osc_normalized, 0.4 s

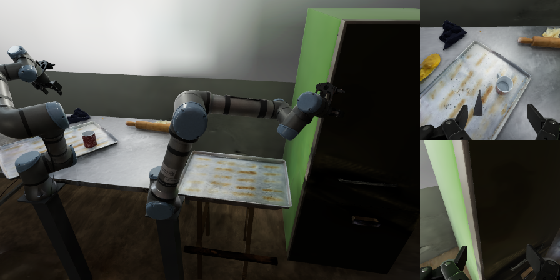R 218 -1083 493, 75 -50 -43, -55 -84 0, 88. L 377 409 433, 48 1 -88, 1 -100 0, 88. Camera -880 -711 965, 85 13 -52, 15 -99 0

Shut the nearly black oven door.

[-0.002, 0.003, 0.001, 0.000, 0.000, 0.000, -1.00, 0.000, 0.000, 0.000, 0.000, 0.000, 0.000, -1.00]
